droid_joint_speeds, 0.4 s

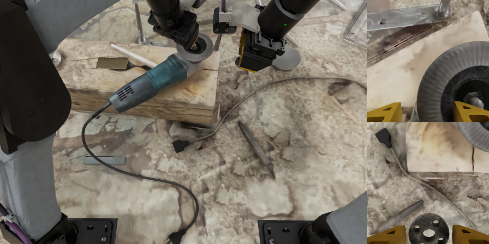R joints 15 107 98 -74 -17 -67, 351 -117 282, 3 32 -95, 99 -12 0, 30. L joints -28 126 115 -58 2 5, 451 18 241, 30 -19 -93, -54 -84 0, 35. Camera 42 0 638, 41 2 -91, 1 -100 -2

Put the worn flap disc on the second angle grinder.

[0.00, 0.00, 0.00, 0.00, 0.00, 0.00, 1.00, 0.00, -0.01, -0.05, 0.04, 0.00, 0.00, 0.63]
